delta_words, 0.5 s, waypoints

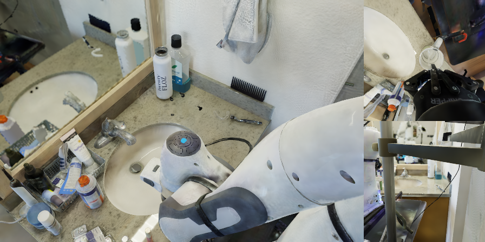R -26 796 312, -8 100 -3, 30 0 -95, 0. Camera 942, 0 77 64, 100 0 0

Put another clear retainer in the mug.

R left 8 down 55 away 3 cw 6 open 20
